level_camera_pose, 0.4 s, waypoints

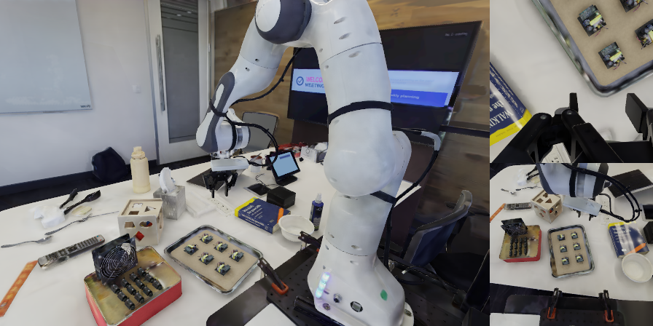R -76 456 855, -1 100 -1, -93 -1 -37, 51. Camera 664, 2 35 94, 100 -6 0
R481614464499600499407499463051

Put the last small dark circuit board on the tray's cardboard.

done
